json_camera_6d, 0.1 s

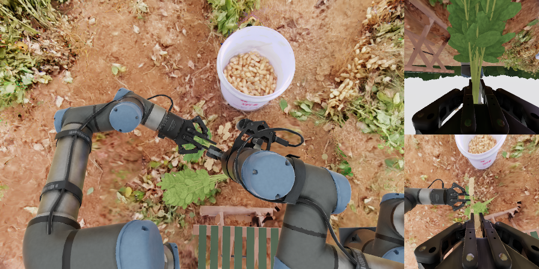R 60 60 806, -16 -3 99, 90 41 15, 13. L 27 36 985, 87 45 21, 43 -89 13, 19. Camera 1304, 1 -14 -99
{"right": {"position": [0.060, 0.060, 0.806], "rotation": [0.408, -0.912, 0.041, 0.899, 0.409, 0.154], "gripper": 0.013}, "left": {"position": [0.027, 0.036, 0.985], "rotation": [-0.246, 0.023, 0.969, 0.432, -0.892, 0.131], "gripper": 0.019}}

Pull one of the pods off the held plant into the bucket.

{"right": {"position": [0.095, 0.008, 0.802], "rotation": [0.405, -0.911, 0.072, 0.906, 0.411, 0.103], "gripper": 0.013}, "left": {"position": [0.027, 0.036, 0.985], "rotation": [-0.246, 0.023, 0.969, 0.431, -0.893, 0.131], "gripper": 0.000}}
